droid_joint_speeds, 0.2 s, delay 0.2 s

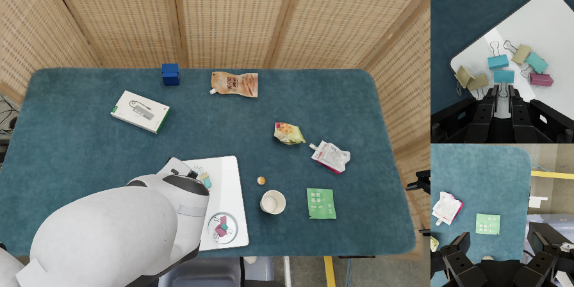R joints -27 -31 -10 -146 -5 115 7, 299 -485 302, 0 0 -100, -100 -8 0, 85. L joints -36 15 -1 -145 -114 179 65, 386 58 32, 27 -21 -94, -53 -84 4, 14. Camera 218 -25 869, 36 -1 -93, 3 -100 2

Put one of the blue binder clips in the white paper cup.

[0.00, 0.00, 0.00, 0.00, 0.00, 0.00, 0.00, 0.00, 0.08, -0.31, -0.14, -0.32, 1.16, 0.03, -1.22, 0.99]
